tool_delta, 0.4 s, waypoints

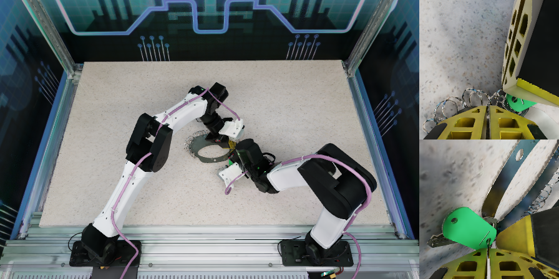R 87 924 486, -27 65 71, -61 -68 40, 3. L 72 930 519, 56 76 -32, -50 0 -87, 4. Camera 953, -1 86 50, 100 1 0

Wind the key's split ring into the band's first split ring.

R498511500500491501497 L501500501499502499496
